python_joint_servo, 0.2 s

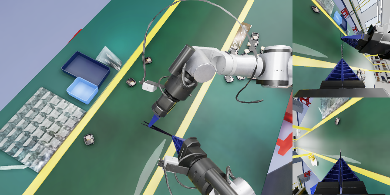R joints -56 -17 25 -70 -56 67 -51, 506 56 138, 32 59 -74, -1 -78 -62, 6. L joints 4 20 -20 -124 21 40 37, 408 62 140, 79 -45 -42, 7 -62 78, 2. Camera 343 367 925, 25 -44 -86, -87 -50 0
right.servo_j([-0.982, -0.291, 0.441, -1.218, -0.977, 1.175, -0.895])
right.gripper.move(0.006)
left.servo_j([0.066, 0.341, -0.344, -2.157, 0.365, 0.701, 0.641])
left.gripper.move(0.002)

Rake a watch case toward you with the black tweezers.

right.gripper.move(0.035)
left.servo_j([0.066, 0.341, -0.344, -2.157, 0.365, 0.702, 0.641])
left.gripper.move(0.000)
